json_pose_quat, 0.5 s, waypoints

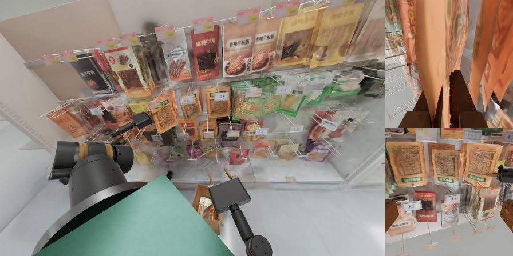R 378 270 800, 45 89 5, -89 46 -1, 72. L 397 824 916, 99 -12 5, 13 99 -7, 4. Base. Head 49 43. Camera 126 40 1356, 45 64 -62, 73 -66 -16
{"right": {"position": [0.378, 0.270, 0.800], "rotation": [0.619, -0.362, 0.587, 0.376], "gripper": 0.072}, "left": {"position": [0.397, 0.824, 0.916], "rotation": [0.720, 0.019, 0.690, -0.071], "gripper": 0.004}, "base": [0.000, 0.000, 0.000], "head": [0.851, 0.751]}

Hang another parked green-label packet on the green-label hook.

{"left": {"position": [0.363, 0.814, 0.926], "rotation": [0.635, 0.072, 0.700, -0.319], "gripper": 0.001}, "head": [0.849, 0.752]}
